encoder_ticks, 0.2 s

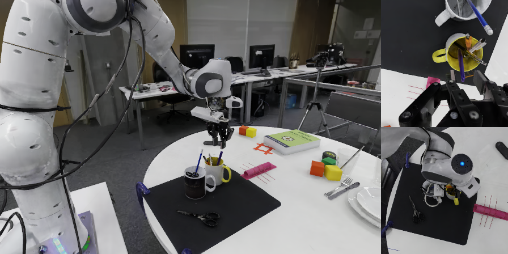R joints 5 20 3 -115 0 136 -7, 605 76 176, 1 0 -100, -25 97 0, 35. Camera 125 -579 576, 44 82 -37, 88 -48 -3
2103,2276,2077,741,2043,3599,1967,35

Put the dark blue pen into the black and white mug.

2096,2315,2084,795,2068,3567,1961,36
